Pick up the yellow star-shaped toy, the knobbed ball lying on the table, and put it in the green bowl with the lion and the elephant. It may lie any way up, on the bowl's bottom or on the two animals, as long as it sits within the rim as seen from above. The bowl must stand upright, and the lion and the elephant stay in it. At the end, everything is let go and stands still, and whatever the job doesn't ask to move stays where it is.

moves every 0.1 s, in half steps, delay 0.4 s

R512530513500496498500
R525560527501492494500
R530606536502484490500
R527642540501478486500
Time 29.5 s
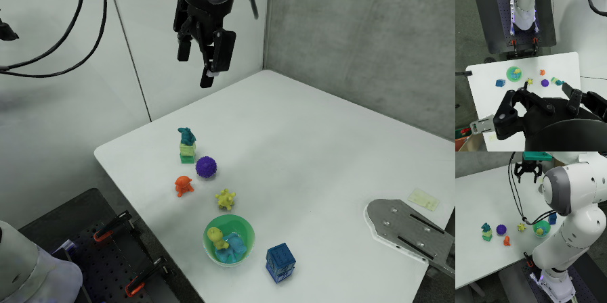C543 R483552356469595503446480582088e403476289

R523666539501474484500
R520676534500472482500
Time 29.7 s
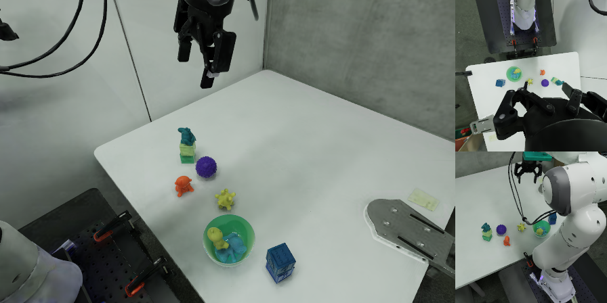C543 R484554357470595503446481582088e404477290

R518678534502470480500
R518678532502470480500
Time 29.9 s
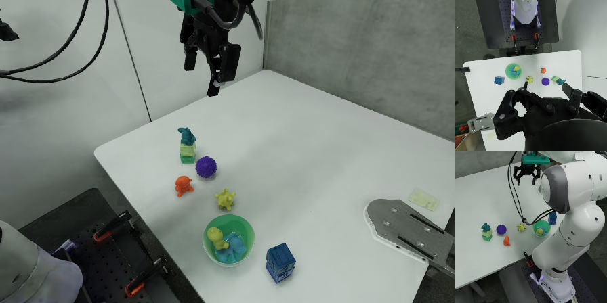C543 R485560360472596503443481580088e406477291

R520678532502470480500
R520676532502470480500
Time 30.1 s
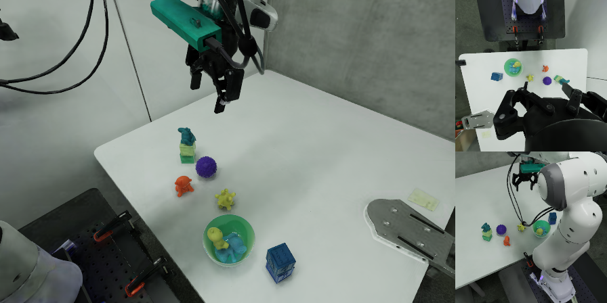C543 R487573363475597502438483577088e408477294

R522678535502470480500
R522678535502470480500
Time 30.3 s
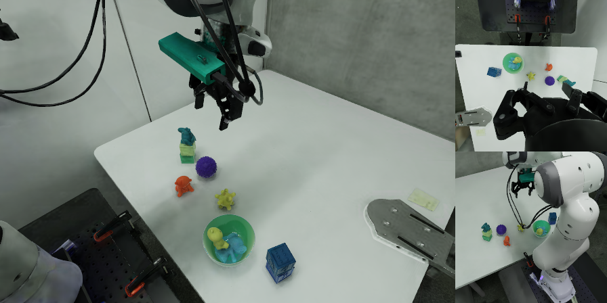C543 R488587366480598501433486573088e411478298

R522680533502470480500
R522682533502468480500
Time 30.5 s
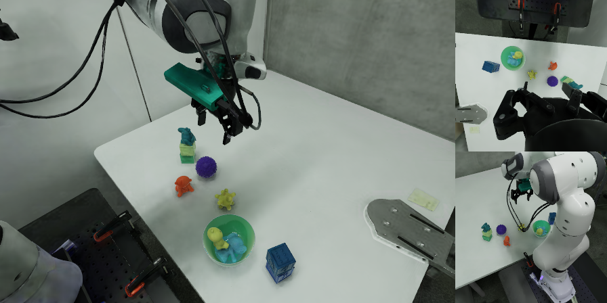C543 R489603369486599500426489567088e417479304

R521672529501476486500
R519664526500484492500
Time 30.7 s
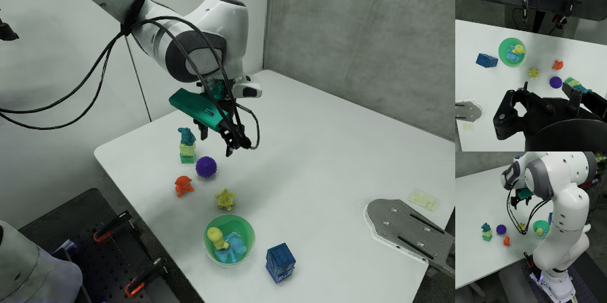C543 R490617371491600500422493562088e422482310

R510634512501490496500
R505608505501494496500
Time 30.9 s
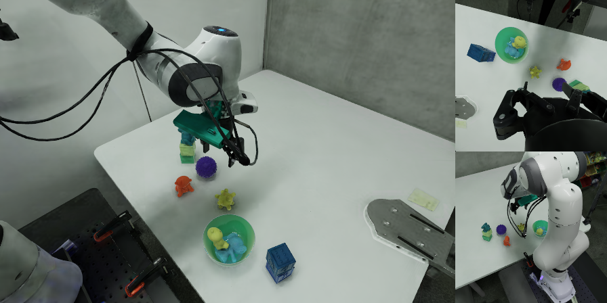C543 R491627373494600500418495558088e426485315

R505564505503494496500
R509530508
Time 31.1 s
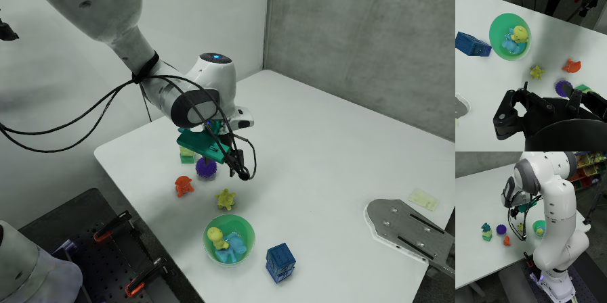C543 R491640374498600500415498553088e432490322

R512506511
R516496513
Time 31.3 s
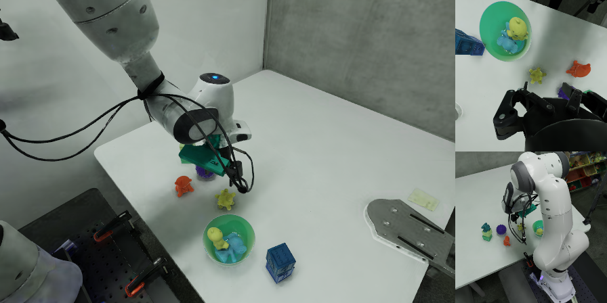C543 R490653374498600499414499552088e437496328

R514494511
R511496508
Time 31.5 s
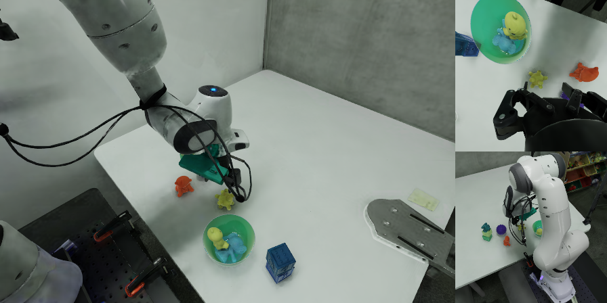C543 R490656373499600499414499551088e439498330

R506500503
hold
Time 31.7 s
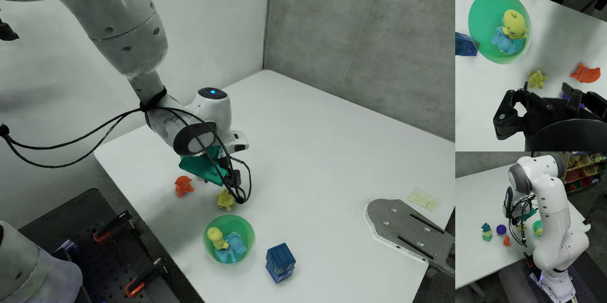C543 R490657374499600499414500551088e440499330

hold
hold
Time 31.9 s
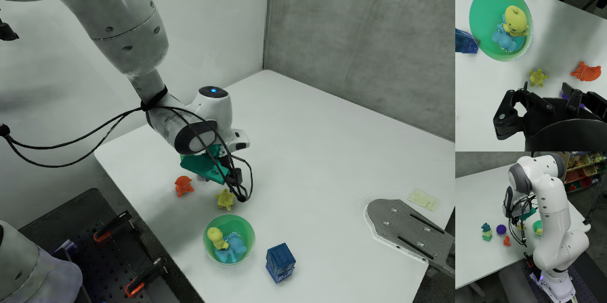C543 R491656375500600500413500550088e440499330

hold
hold
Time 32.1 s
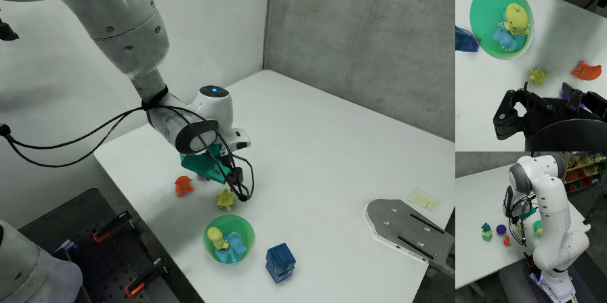C543 R492656375500600500413500549088e440499330

hold
hold
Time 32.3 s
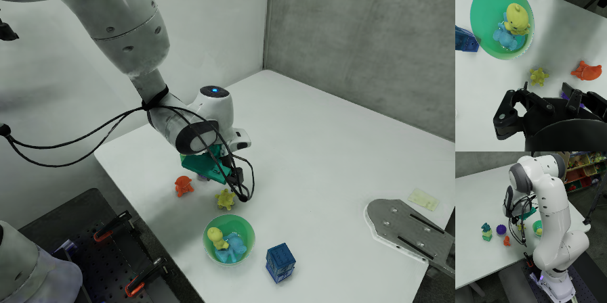C543 R492656375500600500413500550088e440499330

hold
hold
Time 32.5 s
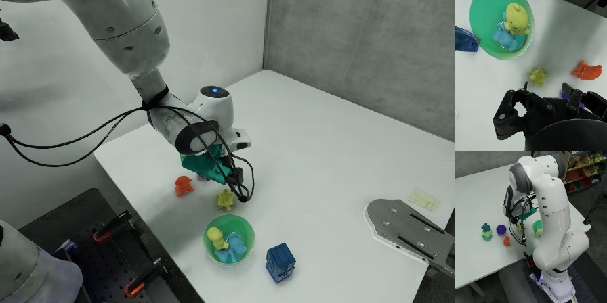C543 R492657375500600500413499550088e440499330

hold
R511516508500486500500
R523534517500472500500
R523554517498468500500
R522568514498468500500
R515574507498478500500
R509574504498486500500
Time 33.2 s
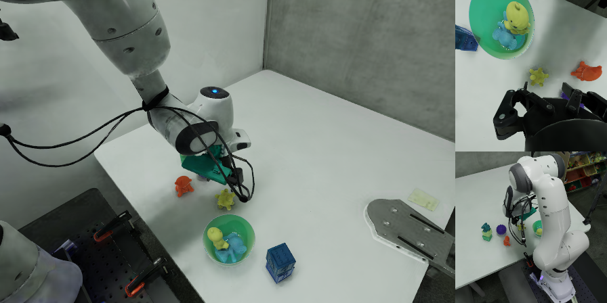C543 R492657375499600501412499547088e441500330

R506566501498492500500
R504558501
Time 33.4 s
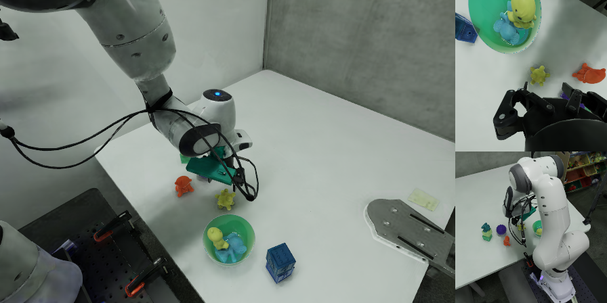C543 R493661377499600500408499538088e444504332

R504548503
R504542501
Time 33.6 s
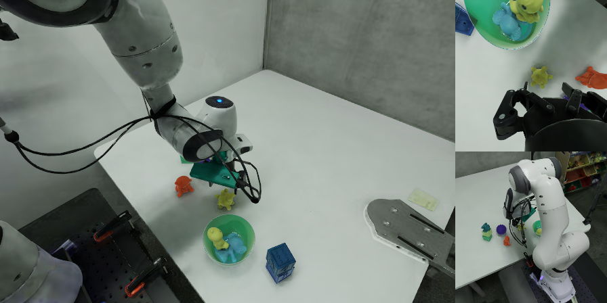C543 R494667377499600500406499534088e446507334

R502534498
R501528496
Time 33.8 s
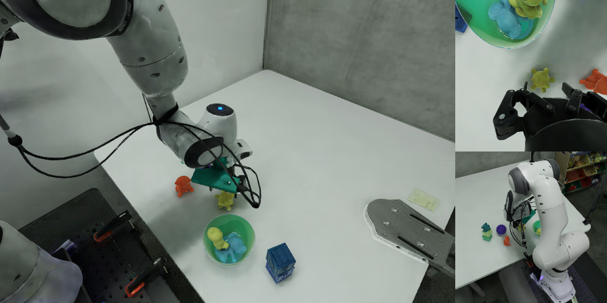C543 R493672376499600500406499534088e448511336

R500518498
R502510500
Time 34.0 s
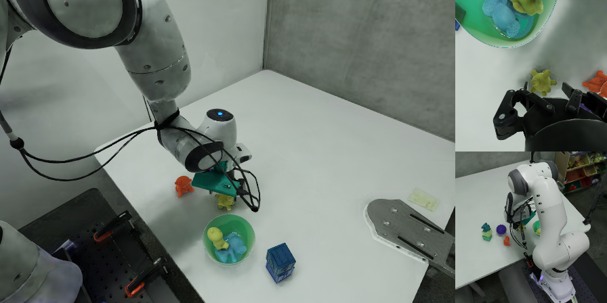C543 R493675376499600500406499533088e450513337

R504502501
R504500503
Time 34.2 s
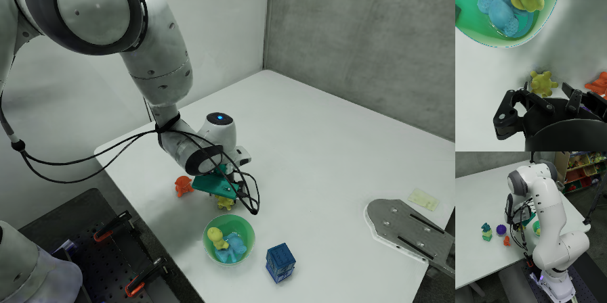C543 R493677376499600500406499533088e450515338

R504498501
hold
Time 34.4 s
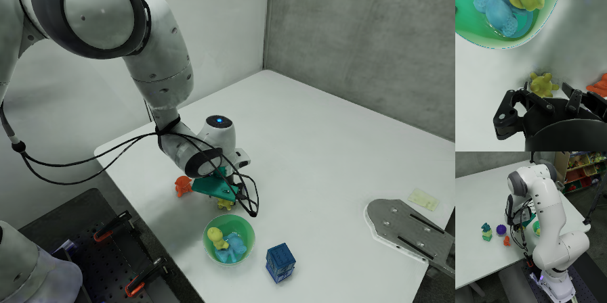C543 R492679376499600500406499533088e451516338

hold
hold
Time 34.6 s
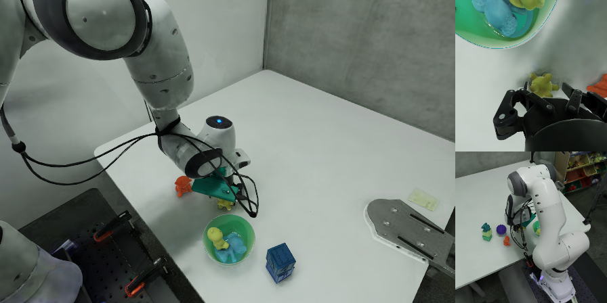C543 R492679376499600500406499533088e451516338

hold
hold
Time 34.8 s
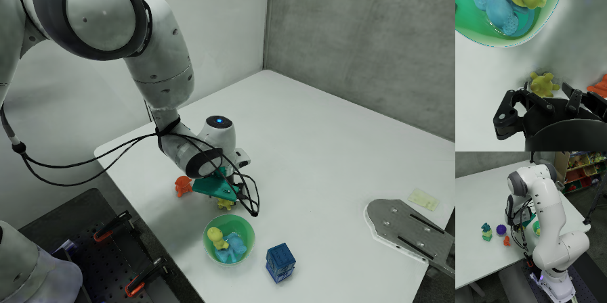C543 R493678376499600500405499532088e451516338

hold
hold
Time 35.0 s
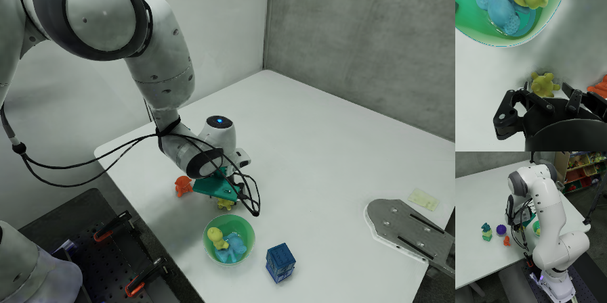C543 R493678376499600500405500531088e451516338

hold
hold
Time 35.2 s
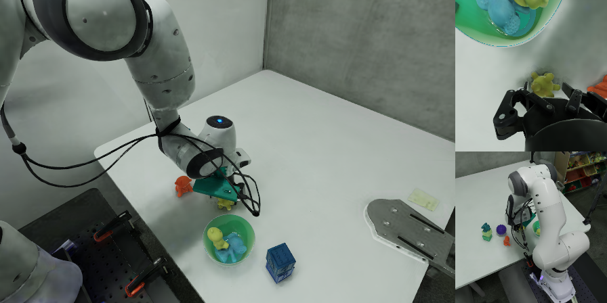C543 R493678376499600500405500531088e451516338

R500500500500500500460
R500500500500500500460
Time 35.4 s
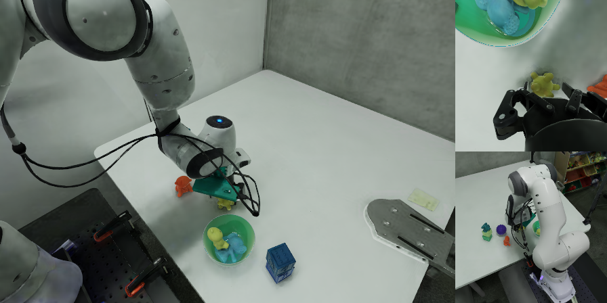C543 R493678376499600500405499532088e451516338

R500500500500500500460
R500500500500500500460
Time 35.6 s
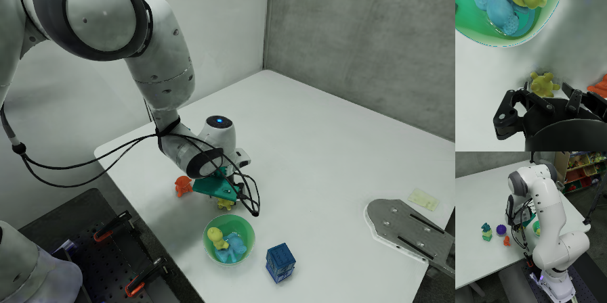C543 R493678376499600500405499532088e451516338

R500500500500500500460
R502502498500500500460
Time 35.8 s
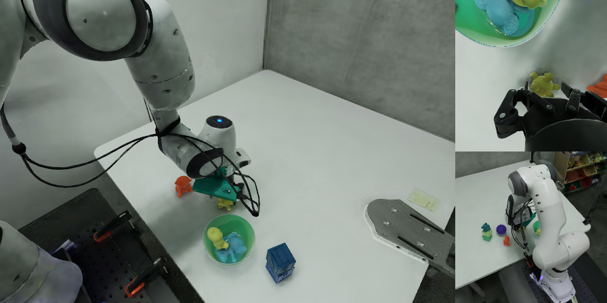C543 R493678376499600500405499532073e451516338

R502502498500500500460
R502502498500500500460
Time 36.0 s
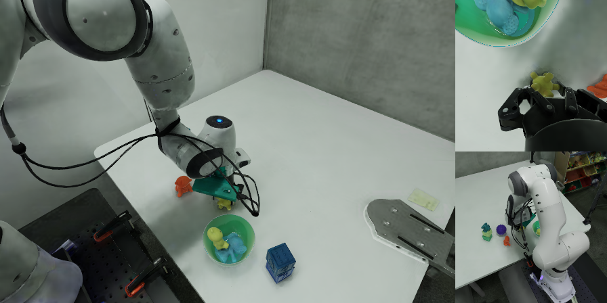C543 R493678376499600500405499532059e451516338

R502502498500500500460
hold
